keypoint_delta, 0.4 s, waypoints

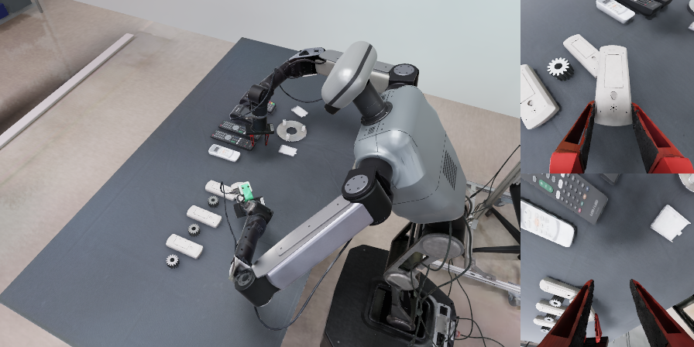R 0 1044 1034, 0 100 -8, 100 1 9, 44. L -50 1118 789, -23 71 66, 94 -1 34, 49. Camera 1167, 0 76 64, 100 0 0

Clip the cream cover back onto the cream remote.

R500500501497500498506500499 L424489383399494467489493482
